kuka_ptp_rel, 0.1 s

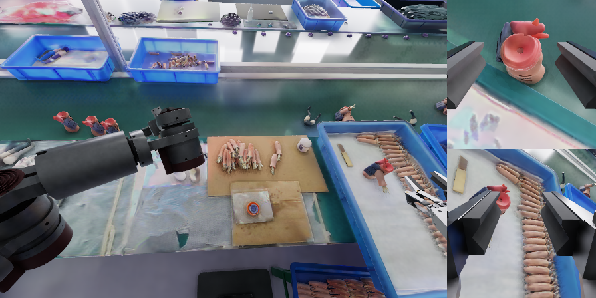R joints -4 97 -28 -124 67 129 138, 353 -403 167, 77 -40 -49, -5 -81 58, 35. L joints 23 86 -11 -50 -28 83 -99, 630 298 41, 56 33 -76, 51 -86 0, 60. Camera 205 115 563, 53 -6 -85, -5 -100 4

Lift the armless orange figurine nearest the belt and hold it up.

R: GRIP(36.4)
L: PTP_REL {A1 0.01, A2 0.09, A3 0.07, A4 0.40, A5 -0.01, A6 -0.30, A7 0.07}
L: GRIP(59.7)
